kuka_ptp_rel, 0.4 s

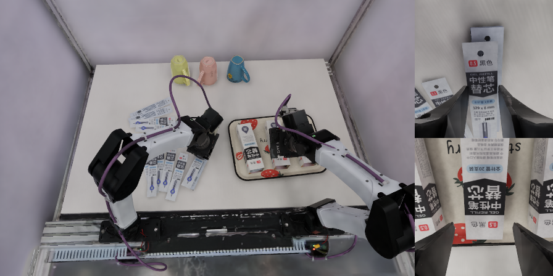R joints 19 69 41 -34 9 15, 244 -233 86, 48 2 -88, 4 -100 1, 72. L joints -44 105 68 -36 -6 -17, 263 60 43, 27 -13 -96, -45 -89 -1, 34. Camera -115 39 907, 46 0 -89, -3 -100 -1

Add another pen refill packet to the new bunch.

R: GRIP(72.6)
L: PTP_REL {A1 -0.06, A2 1.02, A3 -1.50, A4 2.90, A5 0.01, A6 0.17}
L: GRIP(28.8)
